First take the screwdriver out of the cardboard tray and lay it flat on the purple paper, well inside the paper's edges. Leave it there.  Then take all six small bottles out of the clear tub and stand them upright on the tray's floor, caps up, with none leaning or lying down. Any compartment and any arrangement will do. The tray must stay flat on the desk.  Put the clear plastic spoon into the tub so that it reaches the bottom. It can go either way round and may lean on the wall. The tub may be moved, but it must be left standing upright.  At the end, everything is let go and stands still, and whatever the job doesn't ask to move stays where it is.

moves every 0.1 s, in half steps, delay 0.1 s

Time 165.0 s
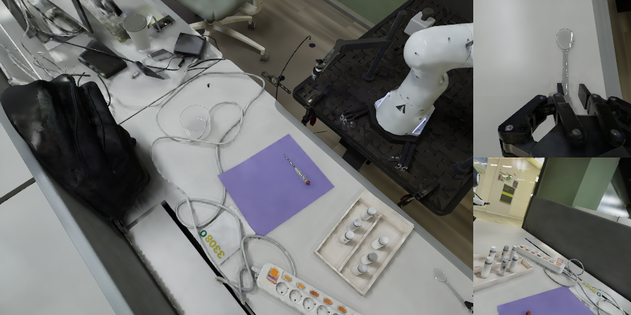C562 R663740260482593531585499553030e653608335

R491524504494496500500
R491522504494496500500
R489522503494496500500
R489522503494496500500
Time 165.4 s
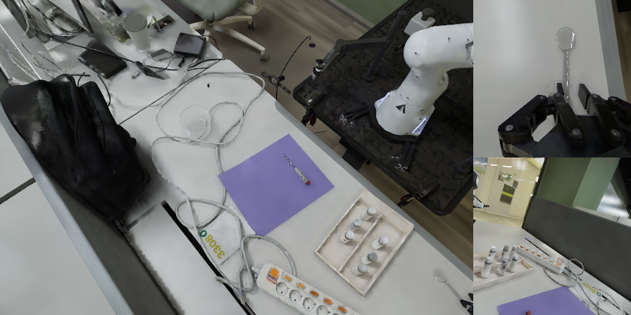C562 R662743261482593531585499553030e653609334

R489520503494496500500
R491520504496496501500
R491516502496496501500
R492514500496496501500
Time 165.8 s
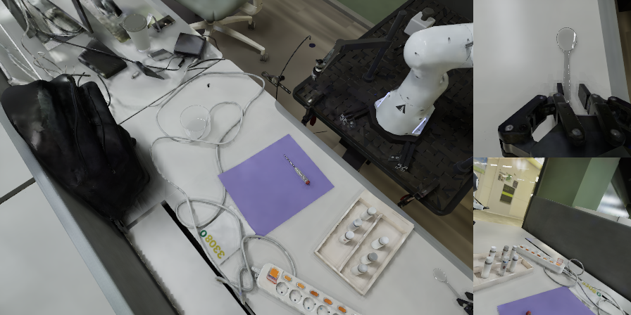C562 R662745262482593532585499553030e653610334

R492510498494496500500
R492508498494496500500
R492508498494496500500
R492508498494496500500
R492508498494496500500
R492508498494496500500
R492508498494496500470
R492508498494496500470
